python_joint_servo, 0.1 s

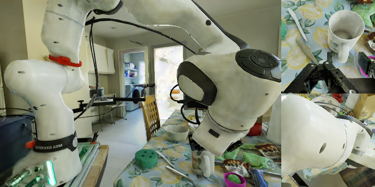R joints -15 19 -8 -128 54 123 38, 501 -68 120, 14 62 -77, 98 -20 1, 48. Camera 264 -482 355, 6 99 -8, 100 -7 -4
arm.servo_j([-0.258, 0.337, -0.147, -2.233, 0.938, 2.141, 0.658])
arm.gripper.move(0.048)

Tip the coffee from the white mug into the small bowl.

arm.servo_j([-0.266, 0.355, -0.151, -2.227, 0.984, 2.162, 0.689])
